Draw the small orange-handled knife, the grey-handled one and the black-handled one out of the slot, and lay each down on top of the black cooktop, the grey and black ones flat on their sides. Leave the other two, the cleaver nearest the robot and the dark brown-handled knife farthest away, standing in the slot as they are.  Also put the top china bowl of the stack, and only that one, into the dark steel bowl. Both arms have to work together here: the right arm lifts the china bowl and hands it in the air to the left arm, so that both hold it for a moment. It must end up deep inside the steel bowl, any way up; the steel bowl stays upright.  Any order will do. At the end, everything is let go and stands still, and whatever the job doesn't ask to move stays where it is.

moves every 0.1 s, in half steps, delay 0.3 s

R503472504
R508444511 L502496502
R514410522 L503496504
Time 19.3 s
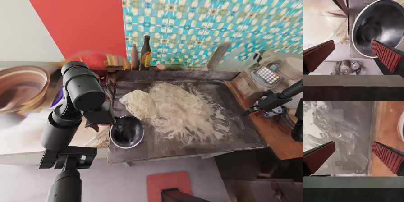C556 R685656336500600499600500505087e713622294 L460642299499600499600501508087e429613265

R519390527e525406561 L500498502
R545396539500498498492e553396548
R575410546499494494492 L502496502
R596444550499498492485 L500498502
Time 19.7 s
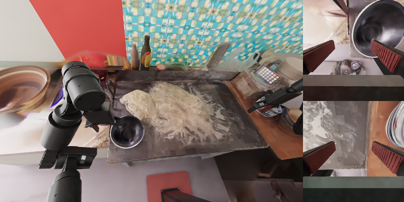C556 R687640339499600499600501504087e715613300 L460642299499600499600501508087e429613265

R606474551497498492492
R588492540497498494491e572440483
R568498527497500494500e560448484
R539500514
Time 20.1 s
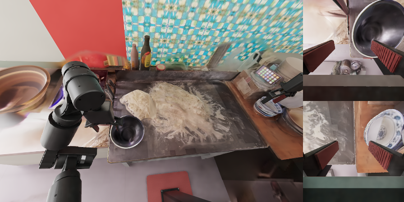C556 R704627348503600497600497509070e726596305 L460642299499600499600501509087e429613265

R515500506
R504500501
hold
R504502501
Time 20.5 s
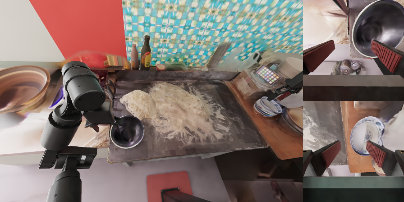C556 R712627352505600495600495508065e734589303 L460642299499600499600501509087e429613265

R505502503
hold
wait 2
R496520501499500496480
R490538504499500494480
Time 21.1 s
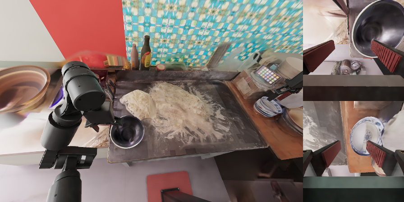C556 R713627352505600495600495509065e734589303 L460642299499600499600501508087e429613265

R490548502499500494469
R492552501499500492486e506514489
R496544501499500496490e514508487
R501536496
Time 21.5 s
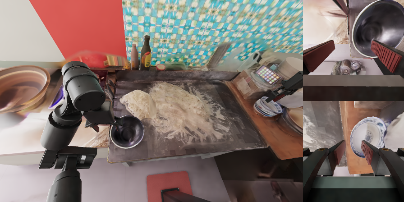C556 R711633352508600495599492509037e734591302 L460642299499600499600501508087e429613265

R504520497500502498475
R502506500500502498475
R500500500500500500486
hold
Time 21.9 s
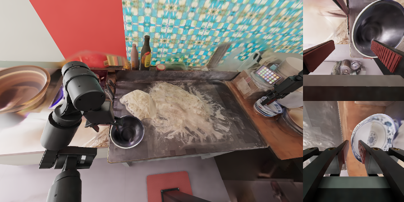C556 R711640352511599494599490509014e735593301 L460642299499600499600501508087e429613265

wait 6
R502480502499500516499
R504458501498500533499
R512446500497502541499 Le465474488
R514440502496502545499 Le455464483
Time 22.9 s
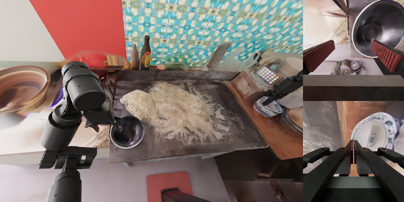C556 R711639352506600494599494510002e736593300 L460642299499600499600501508087e428612264

R482438499496502535499e514470502 L496498499
R451440496498502523499e498472511
R423452487503490508499 Le463466484
R403464478506482497499 Le454458480
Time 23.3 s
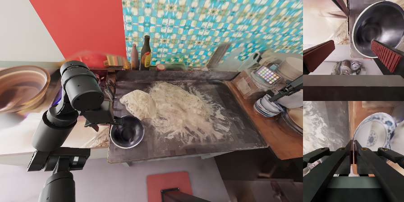C556 R711628352477597491597524508002e738590300 L460641299499600499600501508087e423609263

R386480463510462490499 L496500499
R378494450514446485499e460488525
R375502446515440483499e458480526
R381502445515436483499 Le474472488
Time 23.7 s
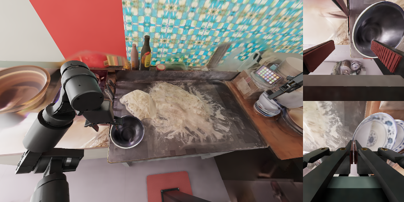C556 R692620348479597492595523523002e733587305 L460641300499600500600501509087e420605261

R383502447515436483499 L522488508e487468508
R384502451518436485499 L539476516500500498500
R385504457516434489499e426474527 L568460529501504494500
R392506460515434491499e431470522 L587450536501504492500
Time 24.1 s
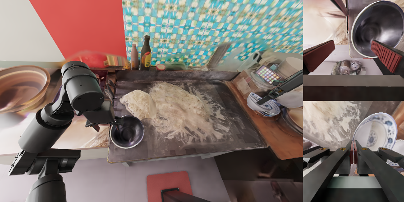C556 R666620337494600496577507564002e721585311 L461640300498600499600502509087e420603264

R396506463513434494499 L598448540502504489500
R397508467511434496499 L602450541502504489500e554456566
R398510475510434500499 L604454541501506492493e557454561
R401512480509434503499e446488505 L602458541501504492494
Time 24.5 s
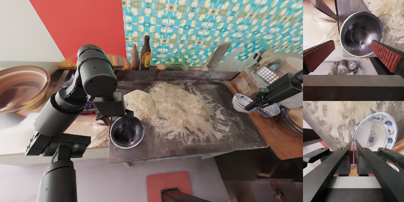C556 R644622328500600506537495593002e705582316 L477631307504600500600496508087e429597276

R402512486509434503499e452488504 L606464541502504489489
R403512490509434503499 L606468541500504490494
R402512497509436503499 L609472542500502490489
R401512501509436503499 L609478542500502490493
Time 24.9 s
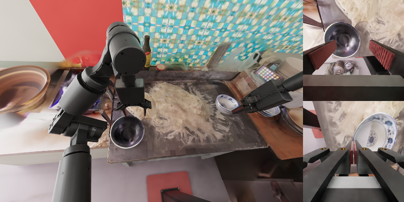C556 R622624324495599512487487598002e692580317 L499623315510600500599490504078e443590288

R397514504507436503499 L611484542500504490486
R396514508507436503499 L609486544501504492491
R396512512506440501499 L604492541501502492484
R401510513506444501499 L602496539500502490491
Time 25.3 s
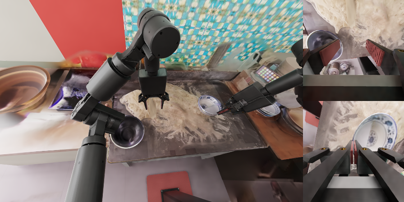C556 R600627323486598513441481578002e681579317 L521618324516599500599484502064e459585295

R424508509504460501499 L578498531501502492490
R446506507502474502499e464504492 L555500523
R472502505502486502499e481506495 L529500513
R492500501 L507500507
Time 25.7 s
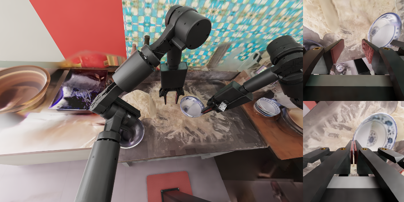C556 R581629325480597510415478547002e672578316 L541617331521598499598479499045e471581298

L501500504
hold
L499502504
hold
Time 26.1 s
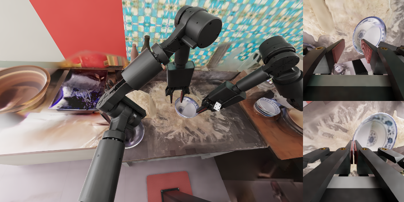C556 R578630325479597510412477542002e668579315 L545617332521598500598479499043e475579299

hold
hold
hold
L506520499500500498492
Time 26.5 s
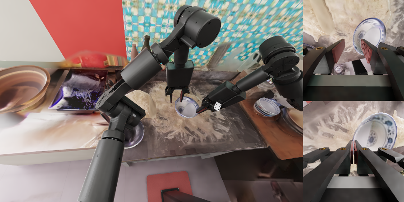C556 R578630325479597510412477542002e668579315 L544617333522598500598478500043e474580299

L512540500499500496492
L514550500500500498487
L512552498500500500493
L512546498500500500495
L510538498
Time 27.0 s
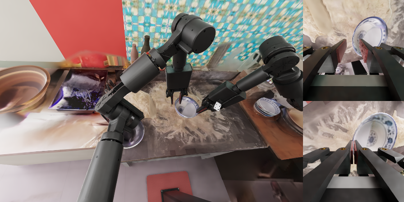C556 R578630326479597510412477542002e668579315 L546623333524597500597476500032e473583298

L504520499500500500475
L500506500500500500475
L500502500500500500486
hold
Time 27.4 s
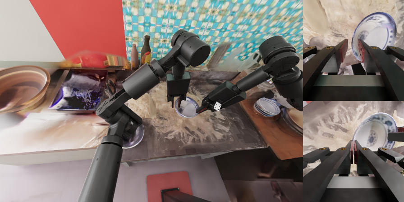C556 R578630326479597510412477542002e668579315 L548631333524597500597476500015e473588297

hold
hold
hold
hold
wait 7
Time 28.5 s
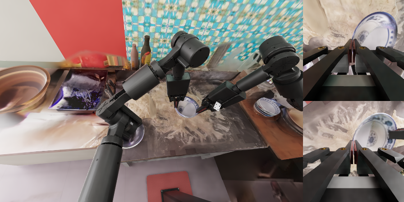C556 R577630326479597510412477542002e668579315 L548631333524597500597476500002e473588297

R500500498500500500517
R500500500500500500517
R500500500500502500514
hold
hold
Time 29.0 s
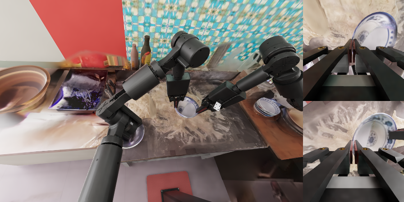C556 R577629325479597510412477542015e668579315 L547631333523597500597477499002e473588297

hold
hold
R506478497500500500515
R511454494500500500515
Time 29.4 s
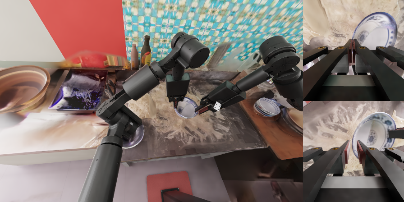C556 R577629326479597510412476542017e668578315 L547632333523597500597477500002e473589296

R529436489500500500530
R546426484500500500522
R543442489500500500522
R533460492500500500511
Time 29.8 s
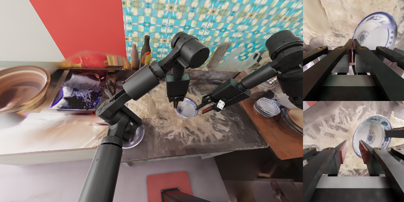C556 R580622324479597510412477542037e669575315 L547632333523597500597477500002e473589296

R517480495500500500507
R504494499
hold
hold
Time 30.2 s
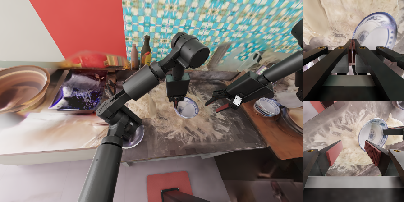C556 R588613322479597510412477542059e672571317 L547632333523597500597477500002e472589296

L476500492
L453500484
L418502473
L395504465
L378504462
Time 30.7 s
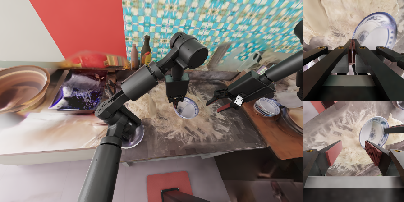C556 R588613322479597510412477542059e672570317 L544631331523597500597477499002e468590295

L372504461
L371504459
L371504457
L371504457
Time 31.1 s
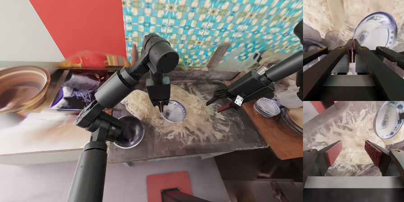C556 R588613322479597510412477542059e672570317 L520631323524597500597476499002e450595288

L371506457e418516435
L373504459e423514432
L375506459
L386516461
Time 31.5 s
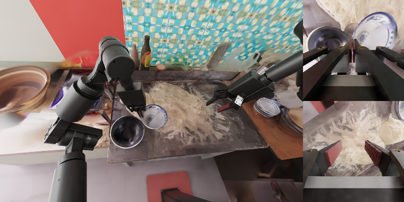C556 R588613322479597510412477542059e672570317 L494632315524597500597476499002e431598276

L394528463498498502499
L433538477
L468542489
L489526494
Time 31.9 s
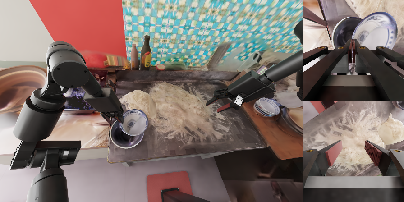C556 R588613322479597510412477542059e672570317 L471635306524597500597476498002e418601262

L497510496
hold
hold
hold
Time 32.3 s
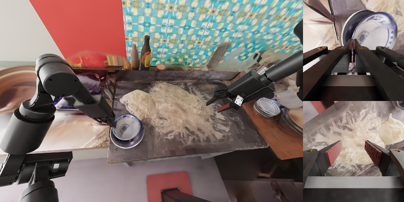C556 R588613322479597510412477542059e672570317 L466640305523597499597477500002e414604254

L500528500
L500556500
L499566496
L501566496
L499552496
L500536498
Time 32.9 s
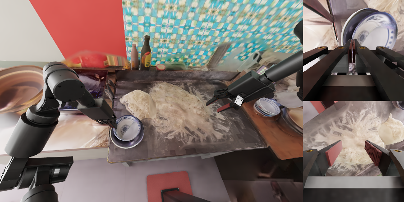C556 R588613322479597510412477542059e672570317 L466649305523597500597477499002e414607251

L500518500
L500506498
hold
hold
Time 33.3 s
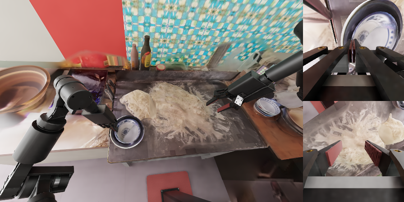C556 R588613322479597510412477542059e672570317 L466657305523597499597477500002e415611247

L500500500500500500514
L500500500500500500511
L500500500500500500509
hold
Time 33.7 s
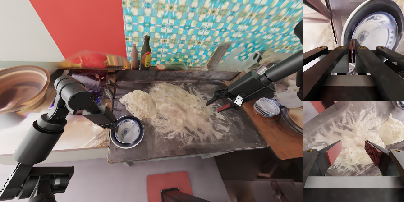C556 R588613322479597510412477542059e672570317 L466657305523597500597477500003e415611247

hold
hold
hold
L496476501500500500509
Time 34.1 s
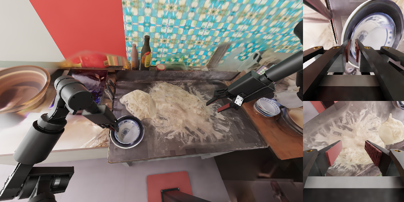C556 R588613322479597510412477542059e672570317 L466657305523597500597477500012e415610248

L492452501500500500509
L483426517500500500522
L477408530500500500518
L471412558513496506521
L469424580524492512512
L467448593536490518509
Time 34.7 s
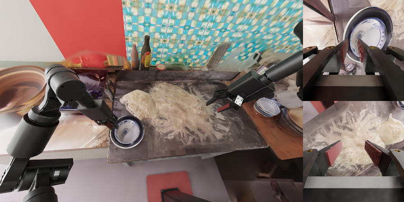C556 R588613322479597510412477542059e672570317 L463643308523597499597477500033e414605253

L469464605544488521500
L469474603545486523500
L470480598545488523500
L478486573534492519500
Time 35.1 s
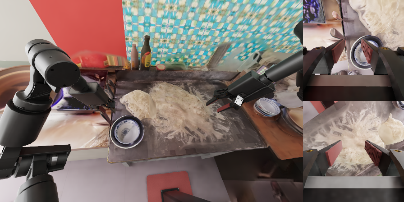C556 R588613322479597510412477542059e672570317 L457631327511596524599488502045e414598258

L484492549522492512500
L492496526511496506500
L499502504
hold
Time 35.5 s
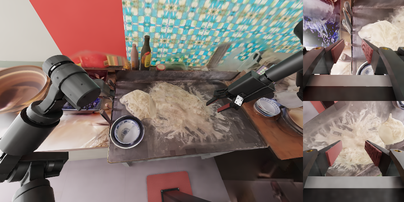C556 R588613322479597510412477542059e672570317 L451627344496587548600500509045e413598256

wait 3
L480512514509512492500
L458526529515522483500
L426548541522532472500
L406560553528542465500
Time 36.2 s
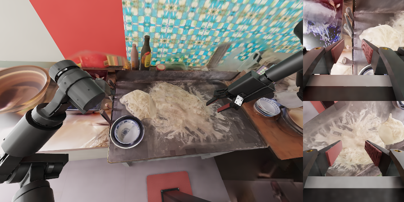C556 R588613322479597510412477542059e672570317 L452628346500585552600499503045e412602250

L421568550527540459500
L460546529515520471500
L475540531517522471500
L486528527517524481500
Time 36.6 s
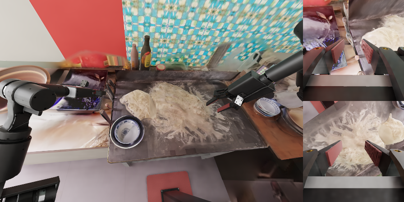C556 R588613322479597510412477542059e672570317 L436639356535571562593482468045e410613233

L502526524510514476500
L521530525517524479500
L515518518509514484500
L505504507499502494500
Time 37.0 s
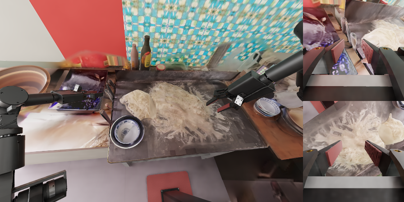C556 R588613322479597510412477542059e672570317 L434645361554556562583473451045e414618235

hold
hold
hold
hold
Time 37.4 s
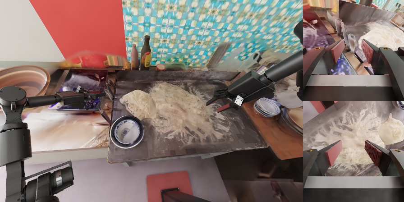C556 R588613322479597510412477542059e672570317 L436648363562551560578469446045e417618241

L510514510498500498500
L520528523494502499500
L525528528496502501496
L527524528498500500500
L526522524498500500494
L524520522
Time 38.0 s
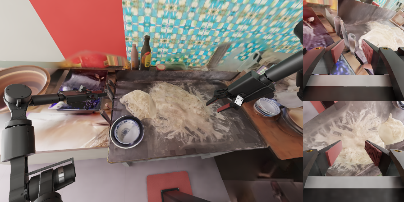C556 R588613322479597510412477542059e672570317 L439652367562552558578468446045e418618244

L515510514500500500460
L505502503500500500462
L500500500500500500475
L500500500500500500479
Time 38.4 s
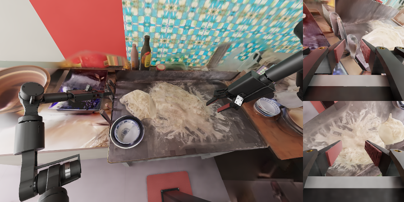C556 R588613322479597510412477542059e672570317 L443656371562553558578467446026e420619247

L500500500500500500479
L500500500500500500479
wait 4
L514492500498500514490
L526482500497500529490
L532466497500502535490
L532456497500502535490
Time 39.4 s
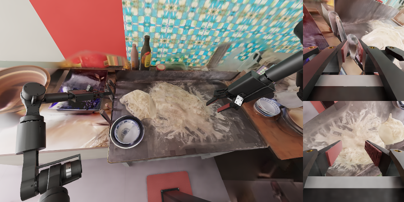C556 R588613322479597510412477542059e672570317 L444656371560556558579469448022e420619247

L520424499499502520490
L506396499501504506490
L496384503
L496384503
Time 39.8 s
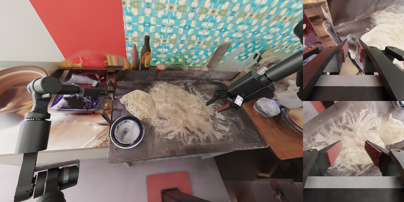C556 R588613322479597510412477542059e672570317 L450647370547568556584485447022e418615247

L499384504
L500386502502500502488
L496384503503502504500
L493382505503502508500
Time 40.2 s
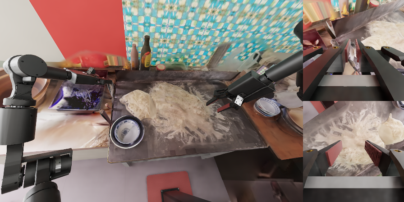C556 R588613322479597510412477542059e672570317 L450622371548568556583485446000e414605254

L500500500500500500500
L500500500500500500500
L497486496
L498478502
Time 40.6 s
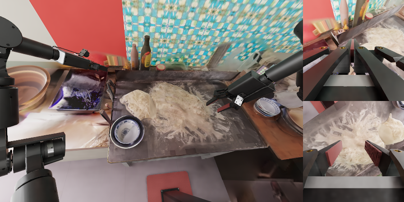C556 R588613322479597510412477542059e672570317 L450605372547567557583488445000e413595261

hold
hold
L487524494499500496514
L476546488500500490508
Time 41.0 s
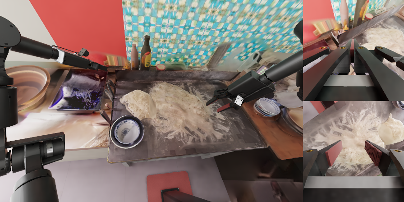C556 R588613322479597510412477542059e672570317 L449604371547568556583488446000e412596259

L460576479501498484520
L449598472501498480512
L440612468498498476523
L440614468498498476516
L458612479499496480522
